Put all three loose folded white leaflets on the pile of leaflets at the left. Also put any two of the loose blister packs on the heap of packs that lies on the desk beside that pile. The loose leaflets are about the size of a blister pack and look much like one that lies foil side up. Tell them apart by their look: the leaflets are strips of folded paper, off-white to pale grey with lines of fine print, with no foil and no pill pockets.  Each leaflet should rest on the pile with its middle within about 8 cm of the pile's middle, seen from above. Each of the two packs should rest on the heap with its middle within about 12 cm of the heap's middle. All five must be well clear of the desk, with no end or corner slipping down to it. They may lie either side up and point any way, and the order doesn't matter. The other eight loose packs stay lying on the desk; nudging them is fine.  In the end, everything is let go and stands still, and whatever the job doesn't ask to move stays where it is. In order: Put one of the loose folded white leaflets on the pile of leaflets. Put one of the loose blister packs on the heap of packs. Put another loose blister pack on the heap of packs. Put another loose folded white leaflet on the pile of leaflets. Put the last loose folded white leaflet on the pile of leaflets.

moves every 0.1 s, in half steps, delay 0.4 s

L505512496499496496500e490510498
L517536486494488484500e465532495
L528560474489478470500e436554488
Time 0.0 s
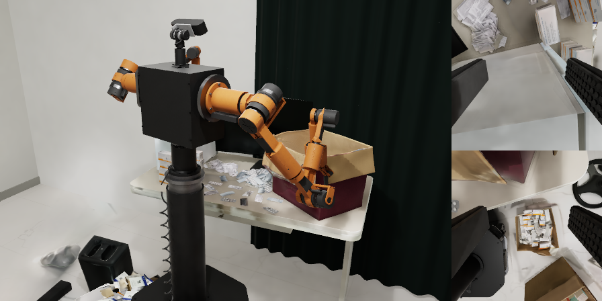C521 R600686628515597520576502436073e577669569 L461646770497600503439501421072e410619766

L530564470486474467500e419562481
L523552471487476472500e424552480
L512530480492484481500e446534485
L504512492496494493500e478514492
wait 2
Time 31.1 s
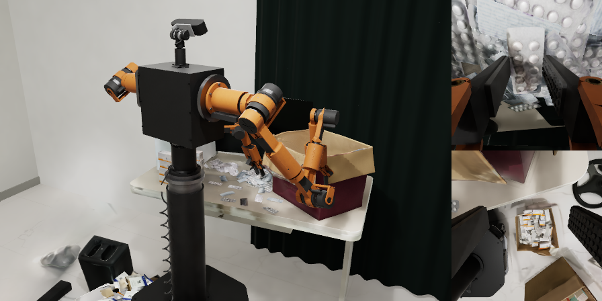C521 R600686628515597520576502436073e577669569 L551727751537590523435507576033e444654720

L500506500
L500506500
L499504498
L500500500
L500500500
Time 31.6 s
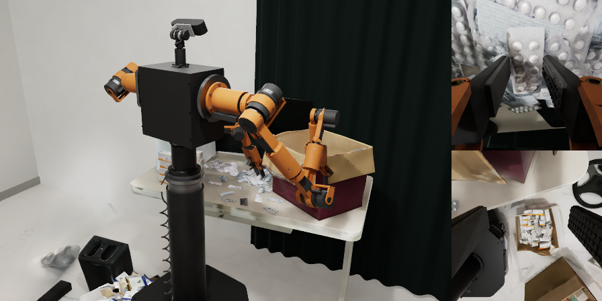C521 R600686628515597520576502436073e577669569 L551728752537590523435507576033e443653722

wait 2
L500498500
L500494500
L500496500500500500514
L500500500500500500509
L500500500500500500507
hold
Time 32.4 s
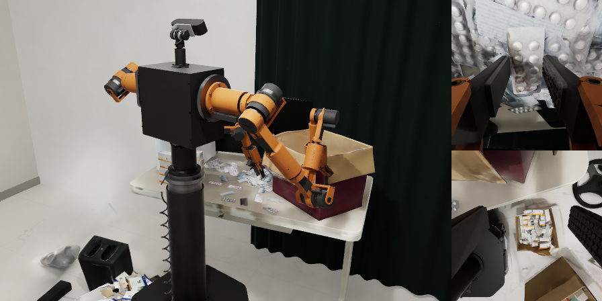C521 R600686628515597520576502436073e577669569 L551728752537590523435507576033e444653722

hold
hold
L496480501
L492460499
L458446503503516503483
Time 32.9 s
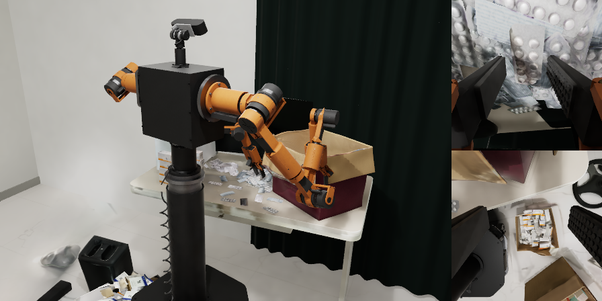C521 R600686628515597520576502436073e577669569 L551728752537590523435507576041e443653723

L427438506504532505483
L412440513505536506489
L412440510505536506500
L448466506503520503500
L484492503
hold
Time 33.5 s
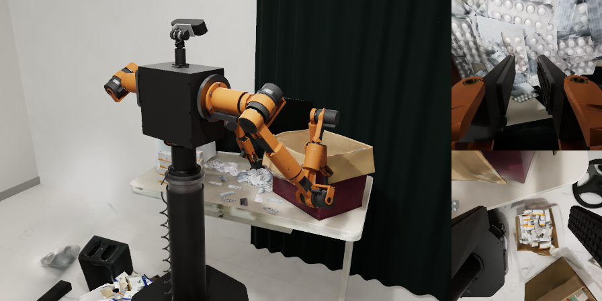C521 R600686628515597520576502436073e577669569 L541715752538590519447504585022e434654730

hold
L510522471e510510481
L531572399498504504500e533534436
L554612316498508507500e557552383
L566610265500512503500e563554353
L562576273502514499500e554540358
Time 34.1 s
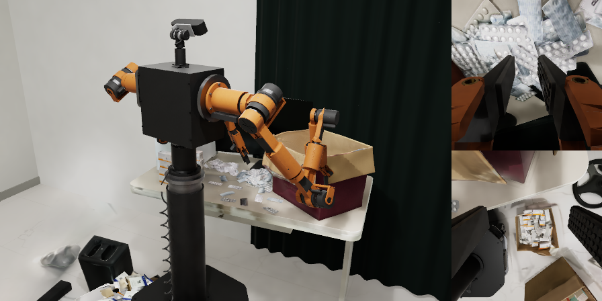C521 R600686628515597520576502436073e577669569 L532710753539591517458501591023e426654735

L542536344502510496500e534520402
L519510435e514506460
L503502487
hold
hold
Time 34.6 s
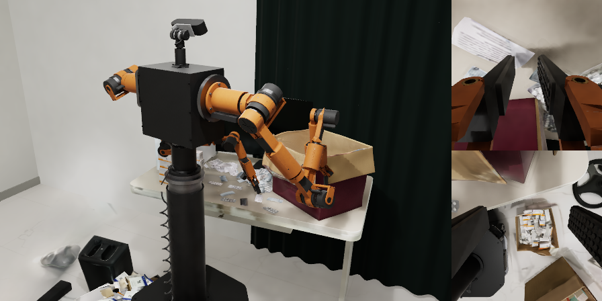C521 R600686628515597520576502436073e577669569 L545732705538592513466501594023e437664709

hold
L501502502
L500504500
L500504500e499510467
L500506500500500503500e498512460
L499506496
L500502500
L500504500
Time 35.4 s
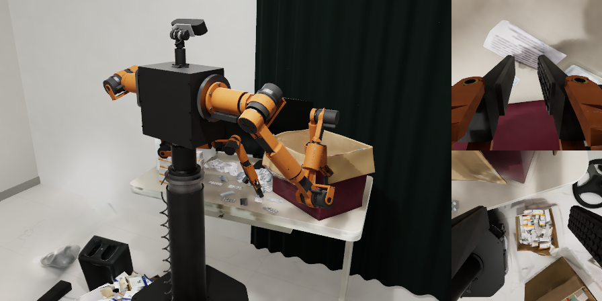C521 R600686628515597520576502436073e577669569 L547733701539591513467501594023e439665704

L500506500e496506483
L500506500e498506481
L500506497
L500504500
L500504500
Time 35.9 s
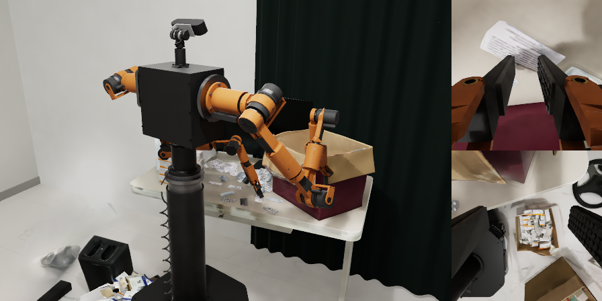C521 R600686628515597520576502436073e577669569 L547734701538592513466500594023e439666699

L500506500
L500506500
L500500500
L500500500
hold
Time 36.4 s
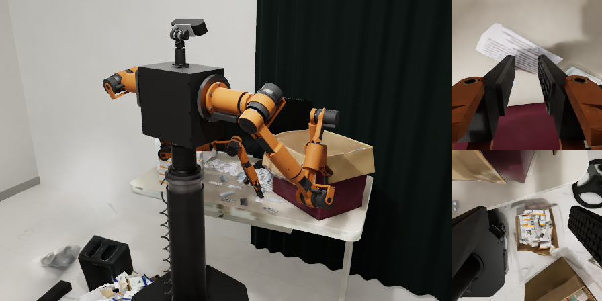C521 R600686628515597520576502436073e577669569 L547735701538591514466500594023e439667697

hold
L489500506
L480500514
L476502517
L476502517
L477502519
L477502519
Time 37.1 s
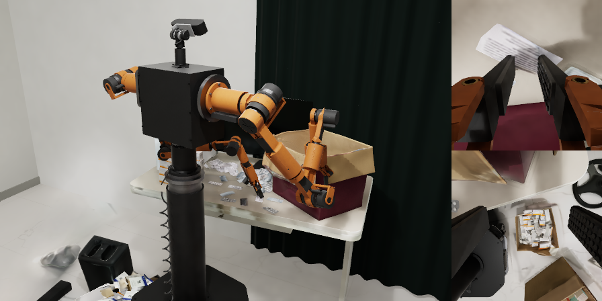C521 R600686628515597520576502436073e577669569 L547735702539591513467500594023e438667697

L476502517
L482502512
L484502516
L485500520
L484502521
